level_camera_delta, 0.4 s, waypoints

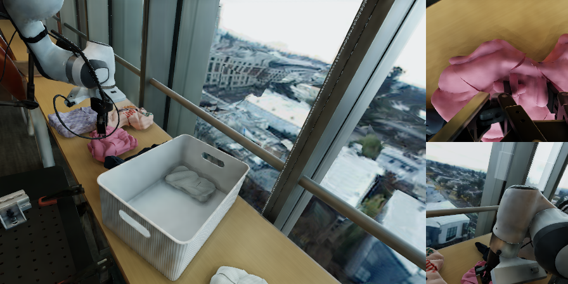R -346 484 748, -1 100 0, -32 -1 95, 39. Camera 552, 11 49 87, 98 -22 0

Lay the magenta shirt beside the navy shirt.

R498505500500501499515
